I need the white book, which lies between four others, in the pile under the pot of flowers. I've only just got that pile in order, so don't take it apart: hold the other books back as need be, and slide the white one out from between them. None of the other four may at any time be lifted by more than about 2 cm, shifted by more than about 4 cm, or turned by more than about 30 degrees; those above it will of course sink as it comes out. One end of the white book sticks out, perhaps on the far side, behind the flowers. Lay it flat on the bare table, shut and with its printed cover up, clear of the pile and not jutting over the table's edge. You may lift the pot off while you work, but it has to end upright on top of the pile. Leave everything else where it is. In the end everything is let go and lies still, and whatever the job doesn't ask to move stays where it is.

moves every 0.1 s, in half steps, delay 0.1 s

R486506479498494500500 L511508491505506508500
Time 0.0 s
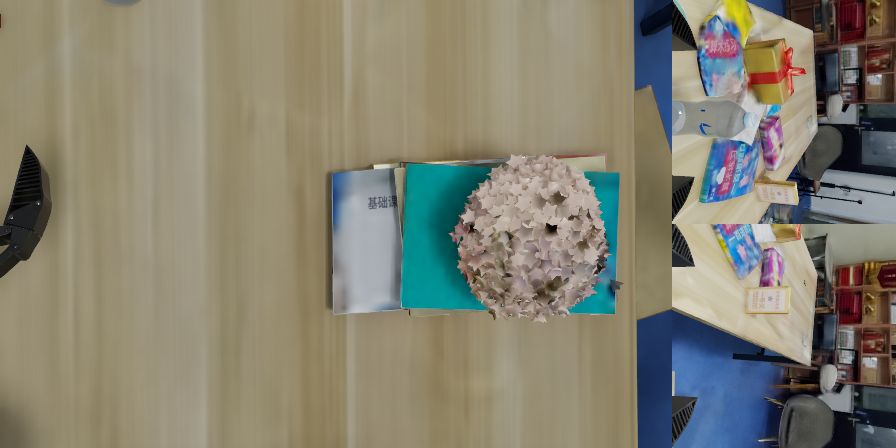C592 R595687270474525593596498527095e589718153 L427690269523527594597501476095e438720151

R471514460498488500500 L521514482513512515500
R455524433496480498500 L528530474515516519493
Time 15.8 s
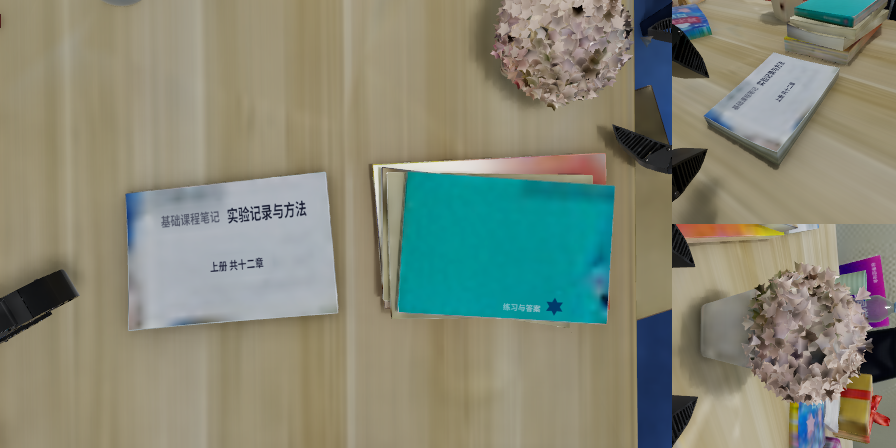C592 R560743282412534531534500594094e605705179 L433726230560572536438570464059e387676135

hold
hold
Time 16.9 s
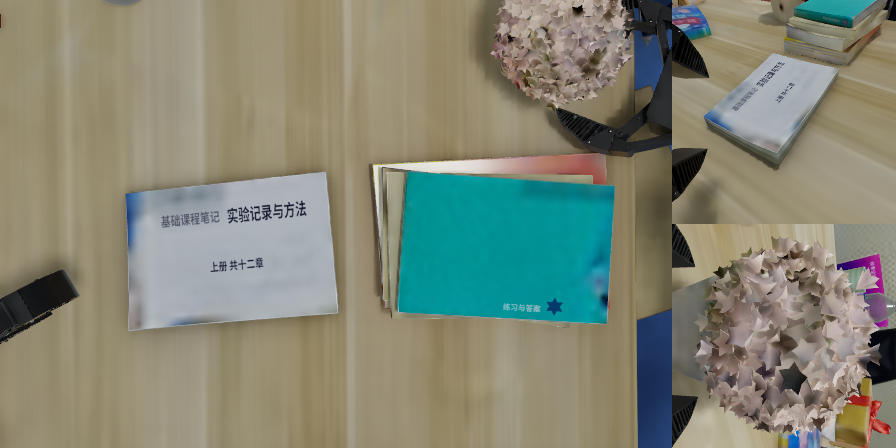C592 R545745287411534531533500594094e598706183 L433726230560572536438570464059e387676135

R463504513
R479504509498500498460
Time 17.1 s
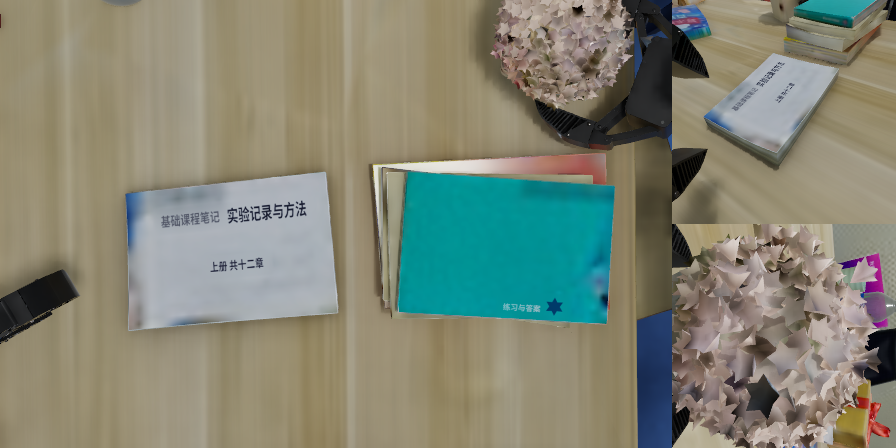C592 R541746288411534531533500594094e596706185 L433726230560572536438570464059e387676135

R492502503500500500460
R500500502500500500460
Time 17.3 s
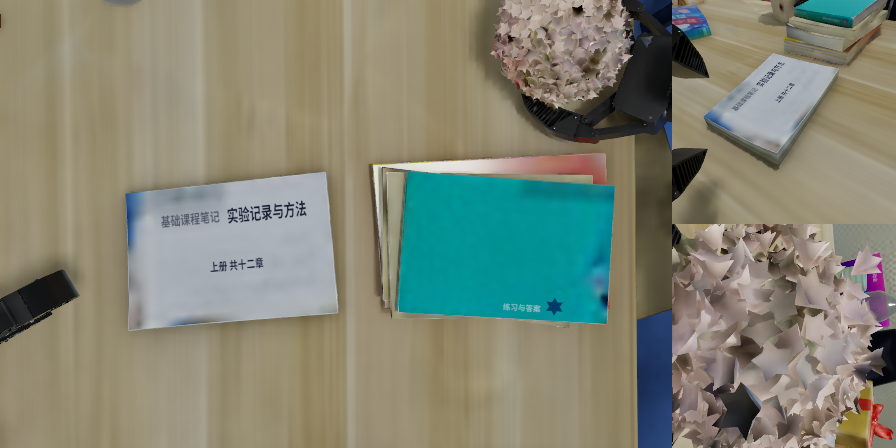C592 R539746289411534531533500594082e594706186 L433726230560572536438570464059e387676135

R502502502500500500460
R502502502500500500460
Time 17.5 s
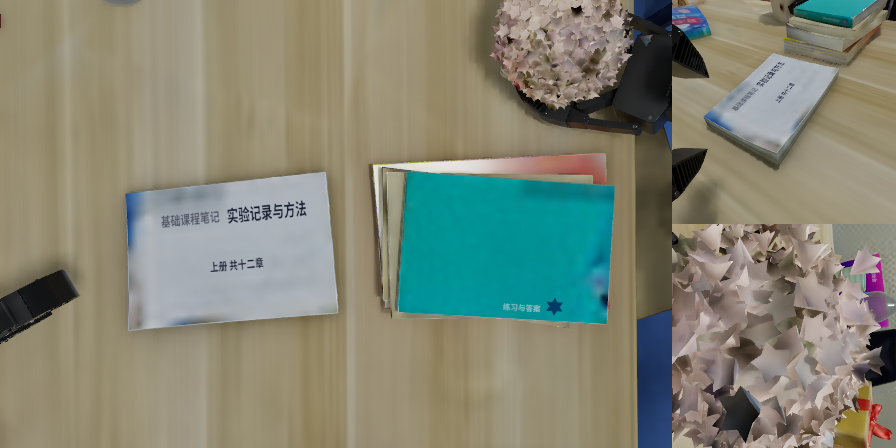C592 R539746289411534531533500594069e594706186 L433726230560572536438570464059e387676135

R500502500500500500460
R500500500500500498460
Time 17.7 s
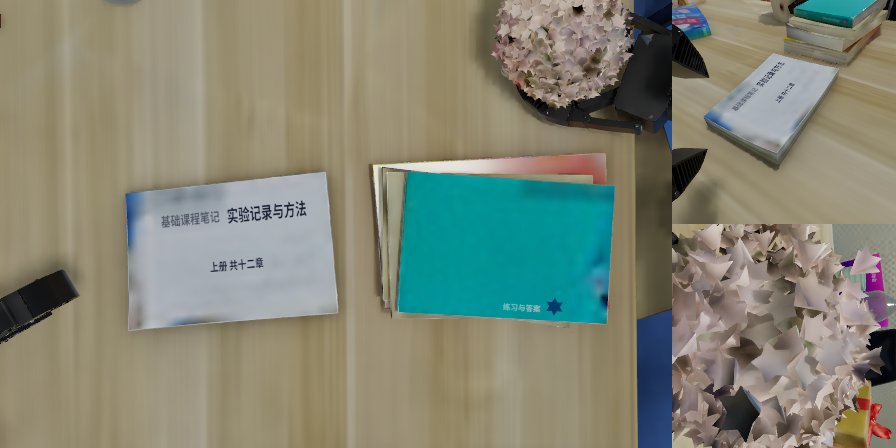C592 R539746289411534531533500594069e594706186 L433726230560572536438570464059e387676135

hold
hold
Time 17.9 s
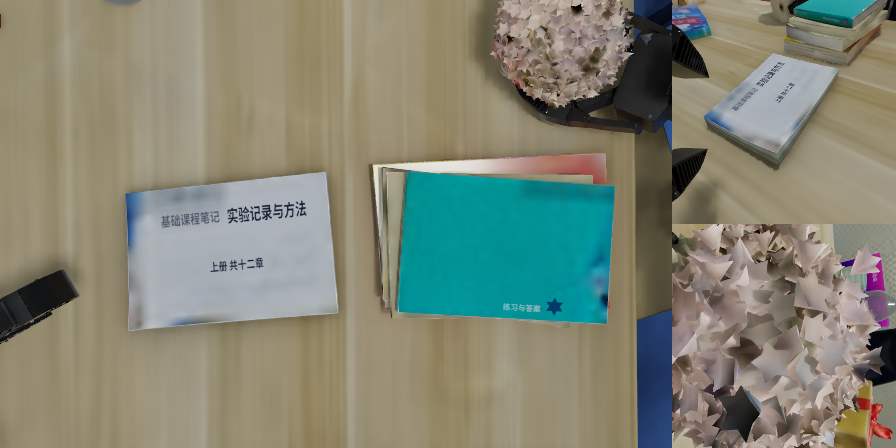C592 R539746289411534531533500594069e594706186 L433726230560572536438570464059e387676135

R500478496
R500454494
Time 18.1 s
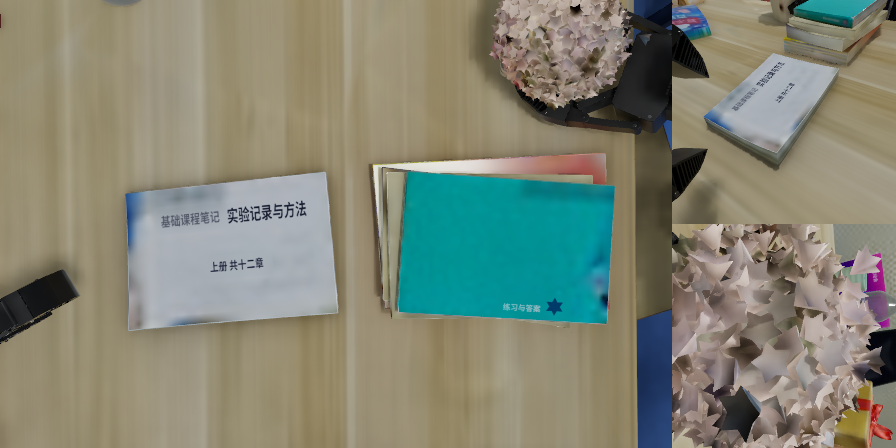C592 R539745289411535531533500594069e595706185 L433726230560572536438570464059e387676135

R499416492
R497396488
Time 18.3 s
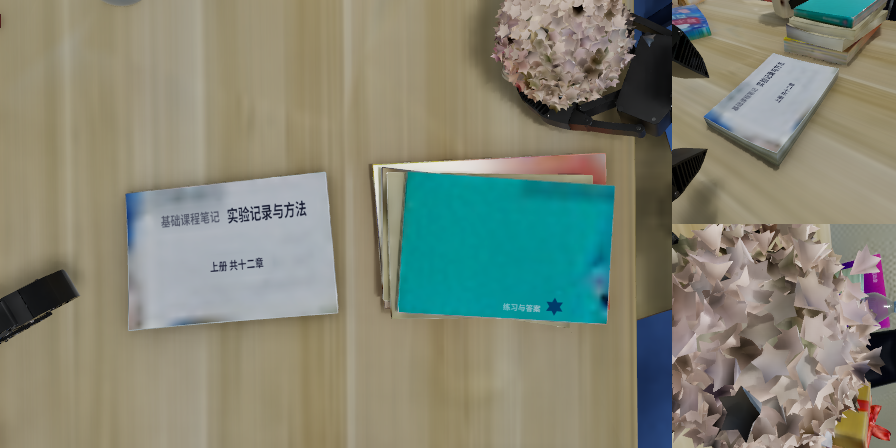C592 R539740288412535531533501594069e597706183 L433726230560572536438570464059e387676135

R492396469504504500490
R490406451502508500490
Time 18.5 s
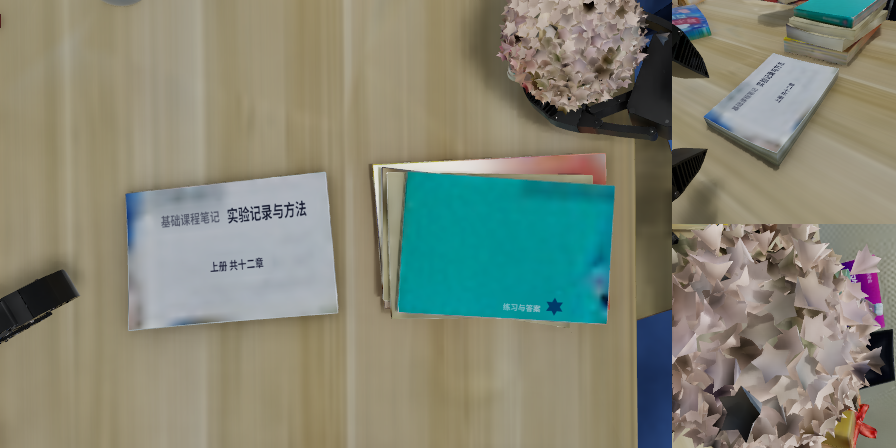C592 R538730286412535532534501594069e600706180 L433726230560572536438570464059e387676135

R483434427502510500490
R482450414504512500490
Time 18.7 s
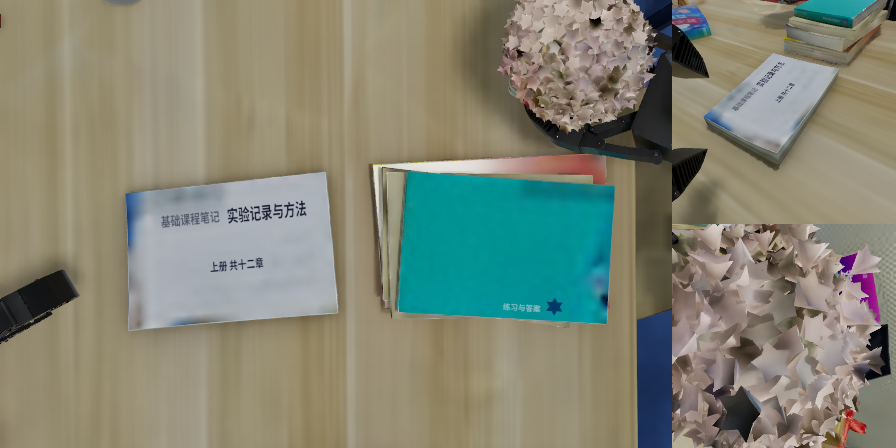C592 R537722280413535535538501593069e603708174 L433726230560572536438570464059e387676135

R478476394502514500490
R476486386502518500490
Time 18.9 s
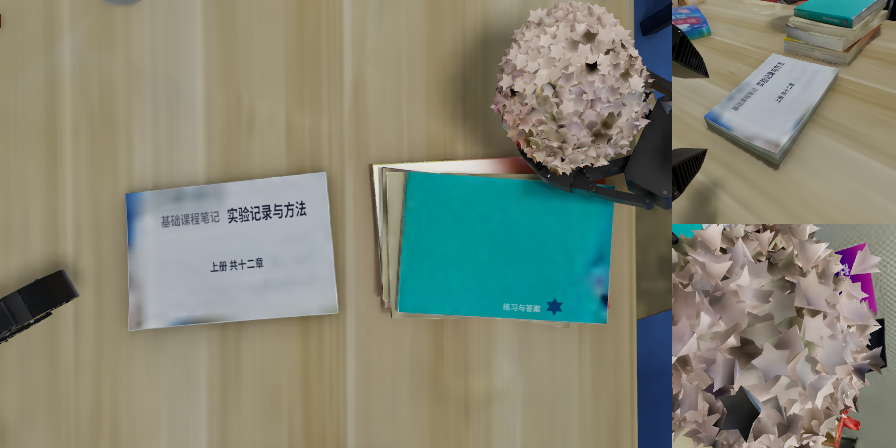C592 R535719271415535540543501590069e605710164 L433726230560572536438570464059e387676135

R475494380500518502490
R475494380502518502490
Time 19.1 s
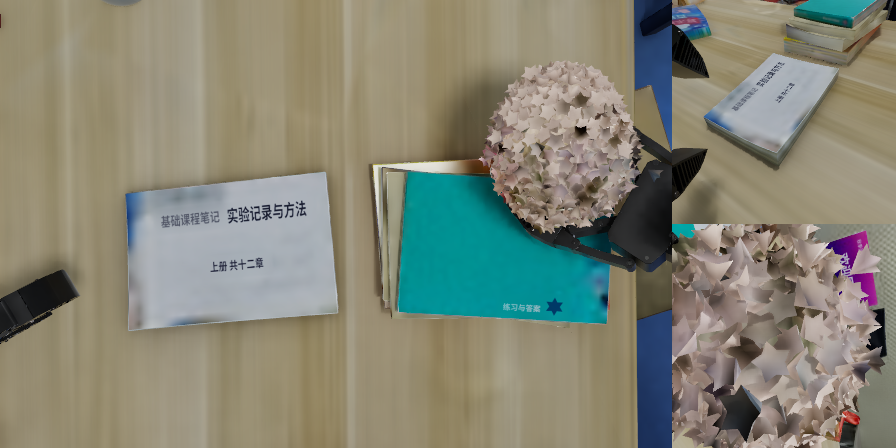C592 R533718260418535546549500587069e605712151 L433726230560572536438570464059e387676135

R482512412502512500490
R486528441500508500490e478496420
